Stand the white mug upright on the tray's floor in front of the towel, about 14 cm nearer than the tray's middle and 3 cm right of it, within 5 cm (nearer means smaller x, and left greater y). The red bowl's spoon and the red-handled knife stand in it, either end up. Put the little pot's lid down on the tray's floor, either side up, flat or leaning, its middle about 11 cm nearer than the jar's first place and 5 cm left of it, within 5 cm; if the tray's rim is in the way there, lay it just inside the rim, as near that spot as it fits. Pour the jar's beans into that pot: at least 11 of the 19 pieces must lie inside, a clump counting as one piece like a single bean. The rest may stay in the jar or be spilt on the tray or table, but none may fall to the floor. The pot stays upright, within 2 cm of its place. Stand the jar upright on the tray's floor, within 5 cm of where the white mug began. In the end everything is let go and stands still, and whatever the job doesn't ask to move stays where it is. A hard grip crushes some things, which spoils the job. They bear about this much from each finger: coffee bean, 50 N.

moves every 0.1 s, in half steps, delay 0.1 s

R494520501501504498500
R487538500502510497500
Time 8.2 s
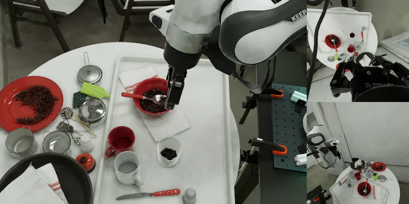C557 R507672366482597486492484402084e627562376

R476576499504518495500
R463608499506526495500
R452640500508532493500
R443662502510538490500
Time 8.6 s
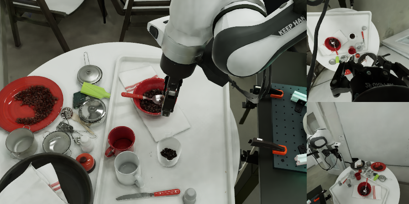C557 R506681366484598488483485403084e620563375

R438674502509540489460
R430676502507542488460
R424678500506542489460
R420678499506544489466
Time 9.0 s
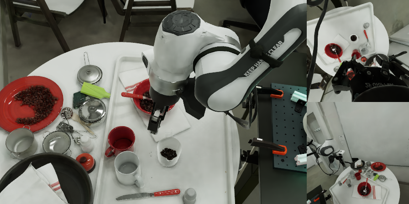C557 R501706366489599495463491407068e598569374

R421678497504544488475
R421678497504544488484
R427662499506542489493
R433648499505540491500
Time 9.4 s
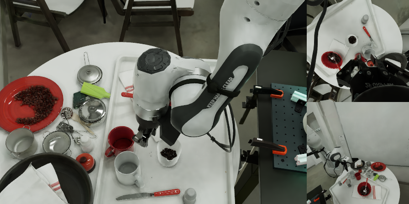C557 R494730366496600498443496418038e576582372

R444614497505532494500
R452584496502528497500
R464548497501518498500
R471522498502512501500
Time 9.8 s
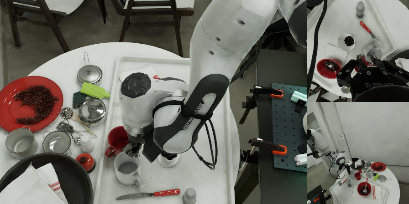C557 R489748366501600500431500427038e563595369

R478504498502506501500
R484498498
R490496497
R491498498
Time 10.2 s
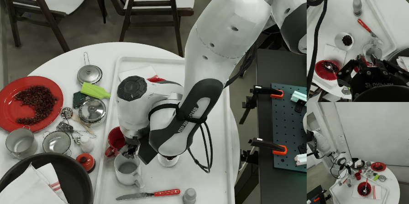C557 R487750366500600500430500429038e561598369

R494498498
hold
hold
hold
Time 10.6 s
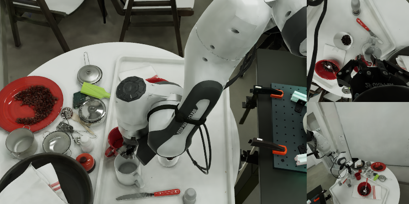C557 R486749365500600500429500430038e561598368

hold
hold
hold
hold
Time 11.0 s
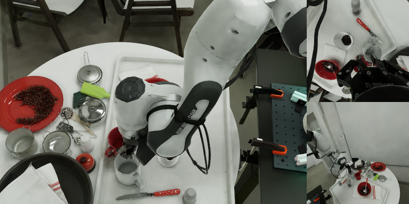C557 R486750365500600500429501430038e561599368

R496520502
R494540505
R491562505
R488576506
R486576505
R485568503
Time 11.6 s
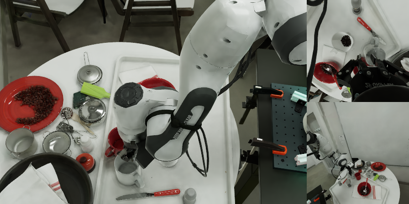C557 R486757366503600501428503430038e558603367

R485546503498500506500
R486524502498500506500
R486508502497498508500
R486500502497498508500
